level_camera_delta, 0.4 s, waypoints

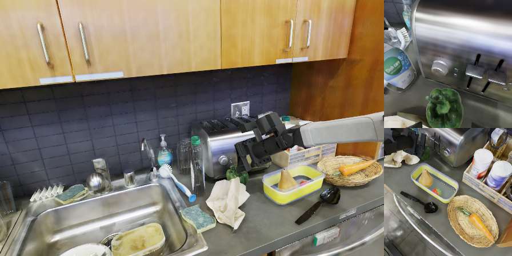R 178 423 729, -49 58 65, 82 4 58, 74. Camera 532, -2 33 94, 100 6 0

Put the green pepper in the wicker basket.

R477542527500500500500
